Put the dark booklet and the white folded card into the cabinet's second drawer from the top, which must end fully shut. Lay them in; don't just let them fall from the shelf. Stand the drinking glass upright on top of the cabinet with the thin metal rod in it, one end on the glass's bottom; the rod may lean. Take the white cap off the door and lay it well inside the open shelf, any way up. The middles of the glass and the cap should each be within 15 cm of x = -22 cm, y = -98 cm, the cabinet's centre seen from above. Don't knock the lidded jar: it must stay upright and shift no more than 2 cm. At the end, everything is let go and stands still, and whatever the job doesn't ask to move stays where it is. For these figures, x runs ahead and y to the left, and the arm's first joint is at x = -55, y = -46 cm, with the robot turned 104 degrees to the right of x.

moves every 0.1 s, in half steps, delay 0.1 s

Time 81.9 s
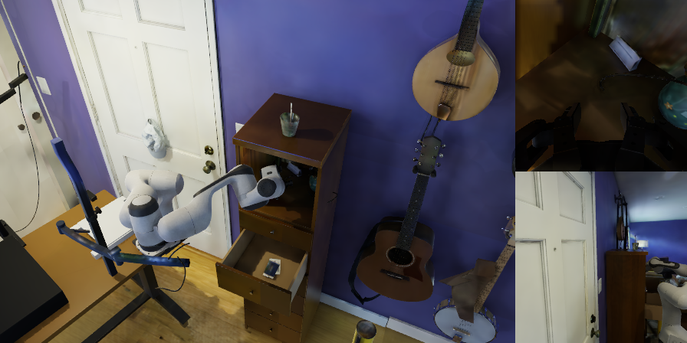C539 R524791579520563575595468502046e399760491

R518488543504492497500
R517490535504492497500
R513490544503488495500
R519486570506482497500
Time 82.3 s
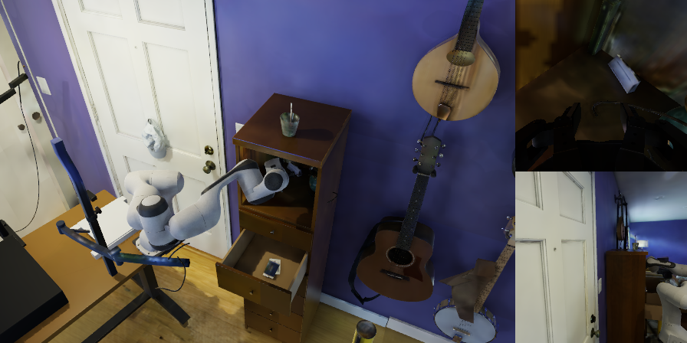C539 R526788590515561578593465509046e408761493

R521490545502490498500
R521498533500490498500
R518502541497488496500
R527502564497484496500
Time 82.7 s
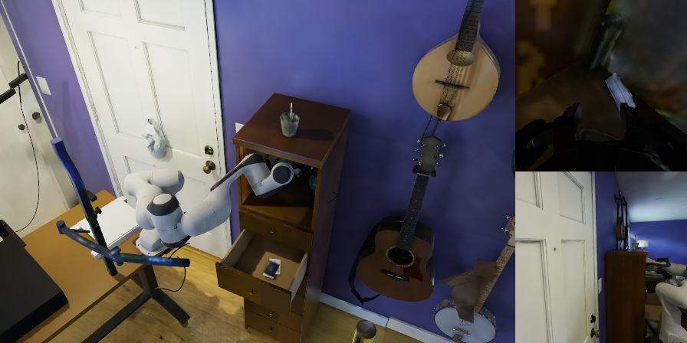C539 R529787600509560580591463518046e418761497

R525502546497490496500
R522512518493494497500
R518516509491494498500
R521518523491494498500
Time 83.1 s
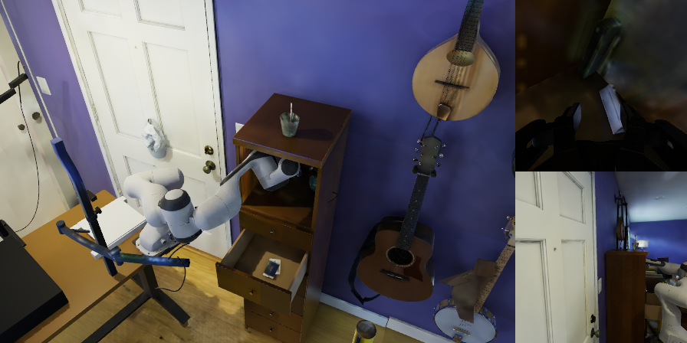C539 R533788609504562578588461526046e427761502

R523514526493496497500
R517512513493496497500
R513510506495498497500e513488514
R509506504
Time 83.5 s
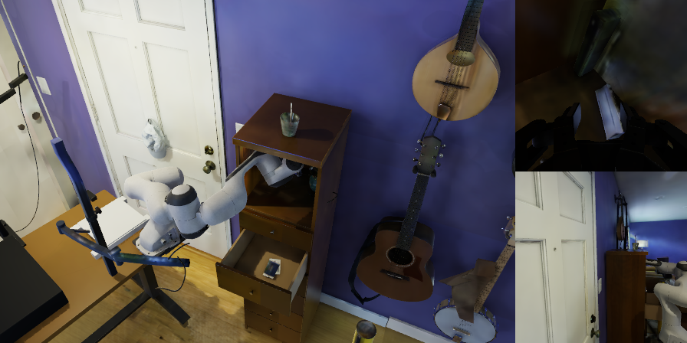C539 R536791614502565576587461531046e432759506

R507506505498500500500
R507508503498498500500
R509512506
R512510510496498499500
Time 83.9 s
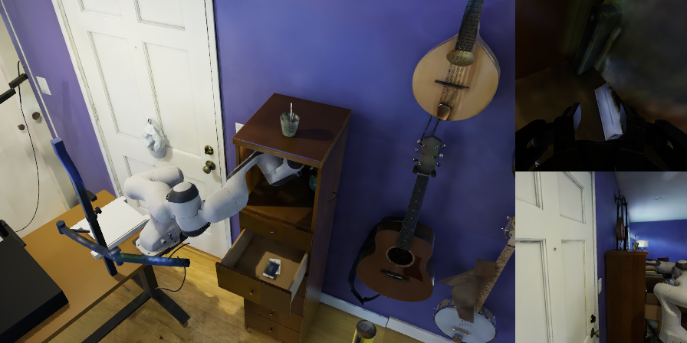C539 R537792615501567575586461533046e433758507

R509508504
R506504499
R504502497
R504502497
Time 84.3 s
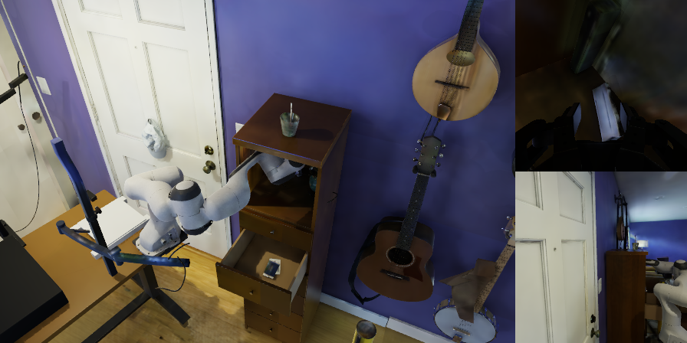C539 R538793617501568573586462534046e435757509

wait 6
R501504504
R503508507498500500500
R506510511
R508508511498498498500
R508508509
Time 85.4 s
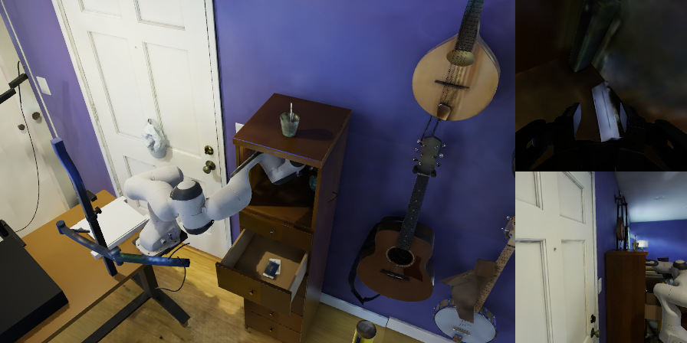C539 R539795618501569573586462535046e437758510

R506510509498498498500
R503506506
R503506506
R503508506498500498500
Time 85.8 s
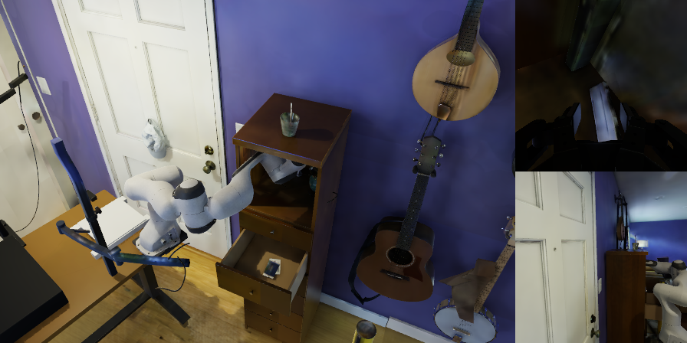C539 R540796620500569572585462536046e438758511

R504512509
R504510511
R506510509498500500500
R503510507
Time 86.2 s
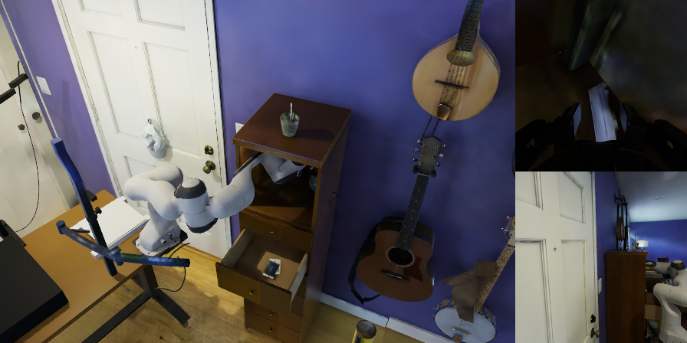C539 R540799622500570571585462537046e439758512

R504510509496500499500
R504510509
R503504506
R501506506
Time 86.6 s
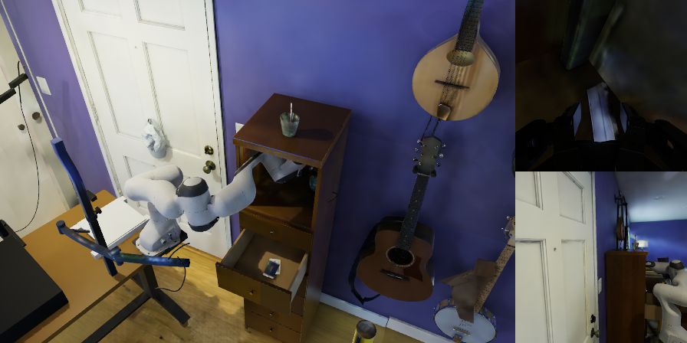C539 R541801624500571570585463538046e441758514

R501508506
R502512510498498498500
R502510512
R502508510
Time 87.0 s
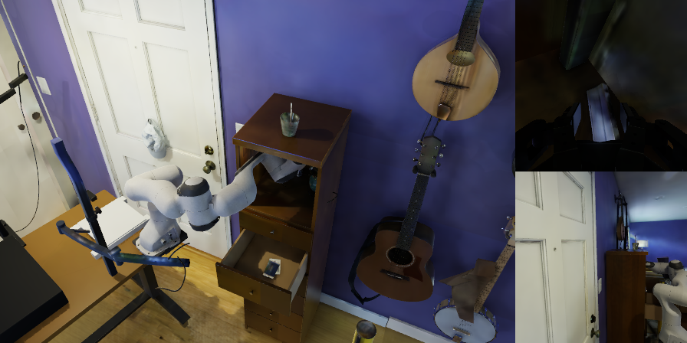C539 R541802625500572569584463539046e442758515

R501508504
R500504502
hold
hold
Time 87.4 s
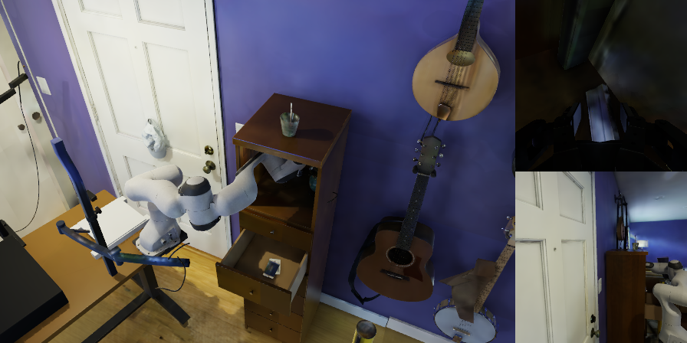C539 R541804626500572569584463539046e443758515

hold
hold
R500498500500500500460
R500498498500500500460
R500500498500500500460
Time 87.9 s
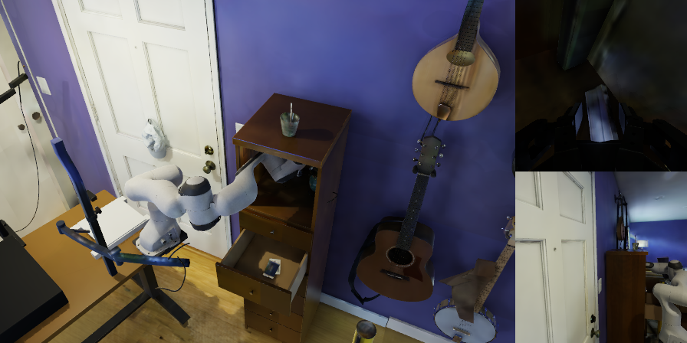C539 R541804627500572569584462539039e443758515

R500500498500500500466
R498502500500500500476
R498506500500500502485
R498504500500500500486
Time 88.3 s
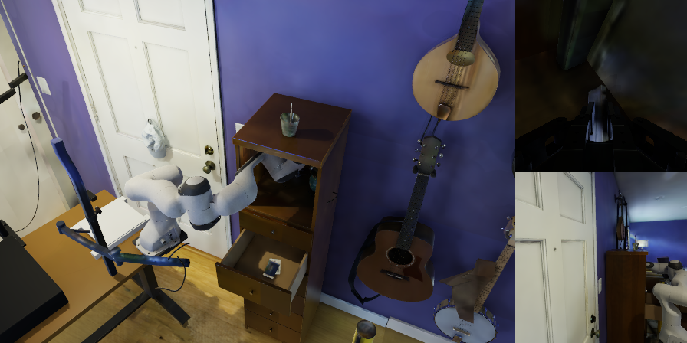C539 R541803626500572569584462539014e442758515

R498504500500500500486
R498504500500500500487
R500504500
R500504500
hold
R499490494502500502490
R495476487505498503490
R485454474509498504490
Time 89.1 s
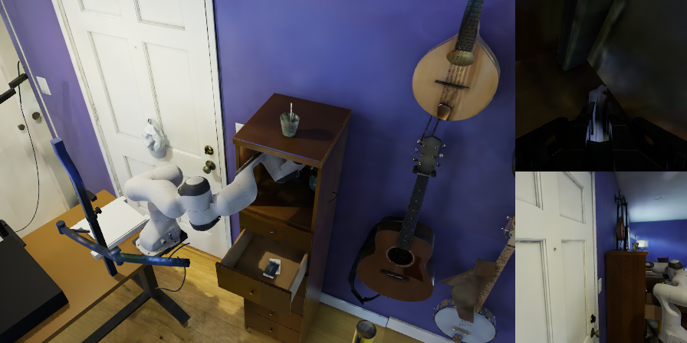C539 R541803626500571570584463539013e441758514

R476438468513498504490
R454432462521498504490
R438430461527500505490
R438446455523502504490
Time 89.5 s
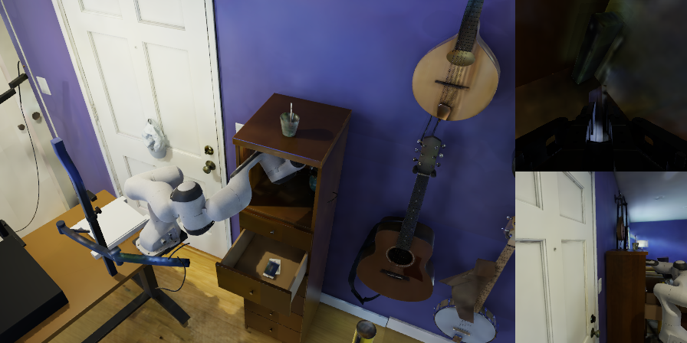C539 R534791619496563578586462535013e435759508

R446464453515504501490
R456472464511504502490
R461478457509504502490
R465490444505504503490
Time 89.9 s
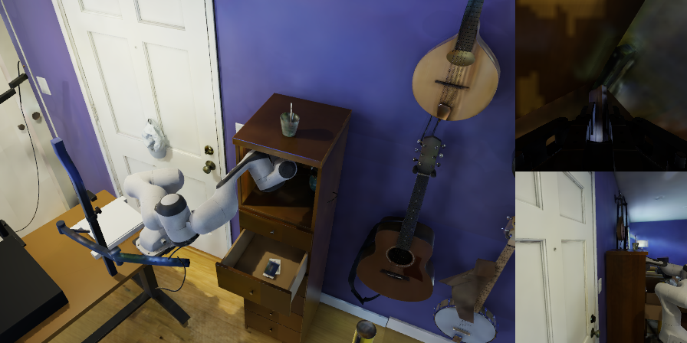C539 R524784610497555584587461529013e421764498

R466494439502504502490e438490475
R470496441500504500490e439482481
R472502440498504500490
R476504437498504502490
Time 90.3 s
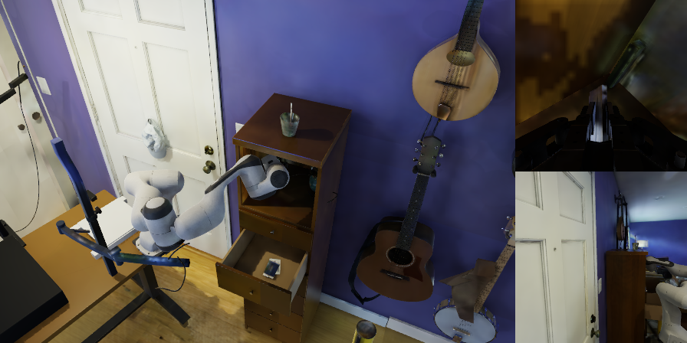C539 R517784597499554584589462526012e410763493

R485500462
R485502462498504500490e466488494
R483506454496504501490e460482495
R476510429494506501490
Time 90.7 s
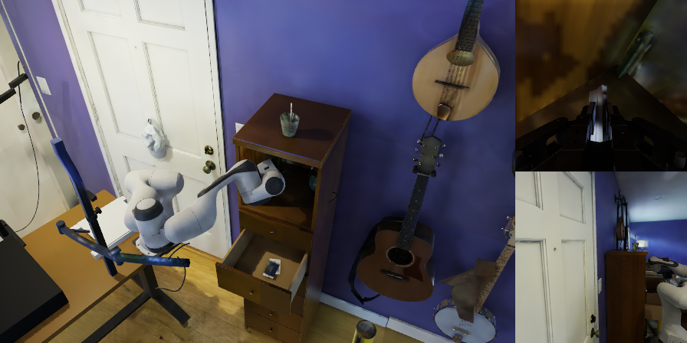C539 R513786588500556583590464524012e402762491

R483502454
R487502464496502501490
R488506458494502501490
R480512428490504502490
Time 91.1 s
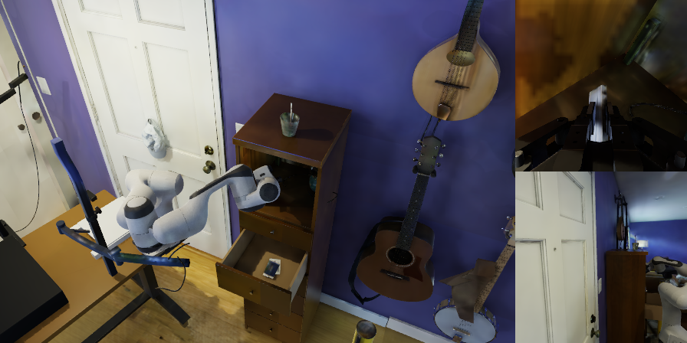C539 R509789577502559581591466523012e394760490

R484504450494504501490
R487504462494502501490
R489508455490502502490
R482514428489506504490
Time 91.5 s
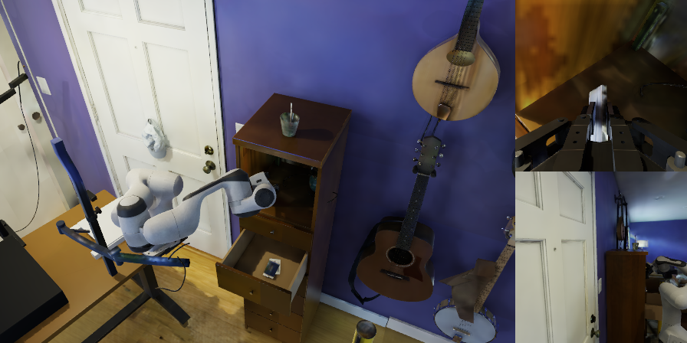C539 R506791566502563578593469522012e387759490

R487504452494504501490
R489506461492502502490
R491512455489502504490
R485516430485504505490
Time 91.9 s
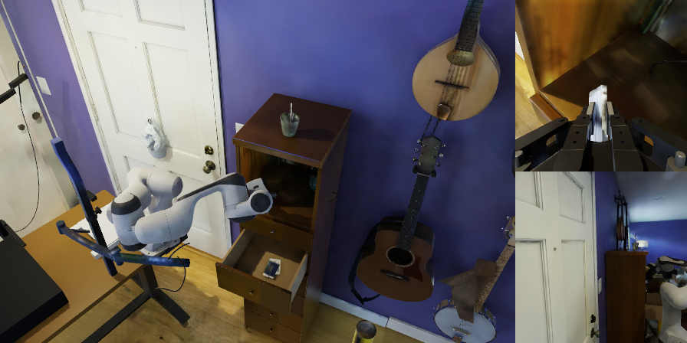C539 R503794556503568573594473521012e382757491

R489508453492502502490
R491518465492502500490
R492532461488504502490
R485542442484506503490
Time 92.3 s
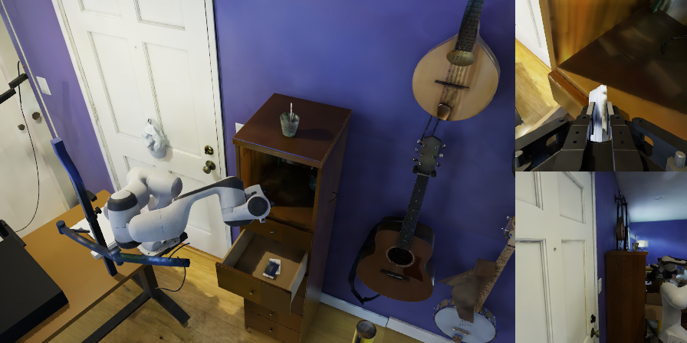C539 R500799545503574568595478521012e378754492

R485548452488504502490
R490556469488504500490e483514497
R495564476489506498490e487520496
R499534486493504497490
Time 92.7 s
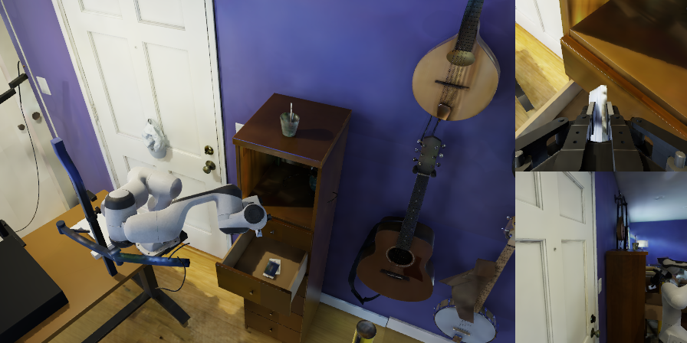C539 R497810536503580560596482519012e375754492

R496536491496504499490
R501550496493504497490
R500572498491504498490
R502542500495504497490
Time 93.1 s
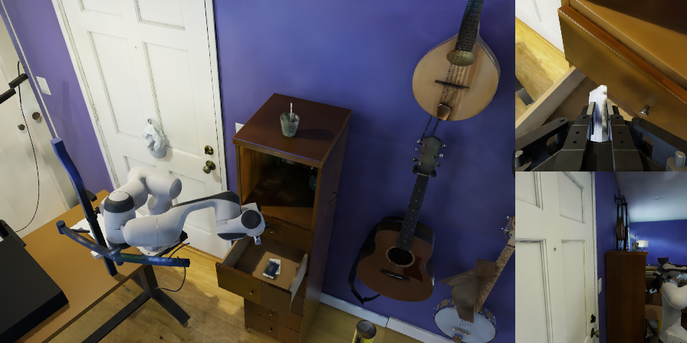C539 R495824535505583556597482517012e373756492

R502534498495504497490
R502548500493504497490
R498572502493504497490
R505542503e499520494
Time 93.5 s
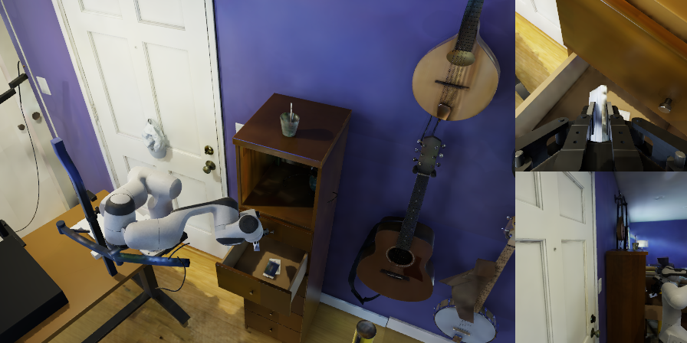C539 R495833535507584553597482516012e373758491

R504536499497504496490e497522494
R500550500495506497490
R498572502495506495490
R503540504497502494490
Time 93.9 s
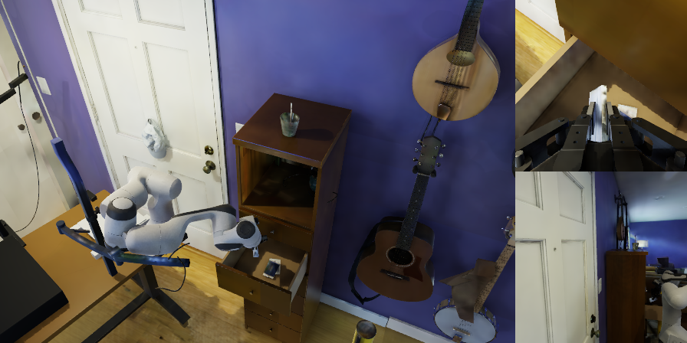C539 R494844535509586551597481514012e372761491

R502536500499502496490
R498550498497504494490
R494574501498506492490
R501542506501504494490
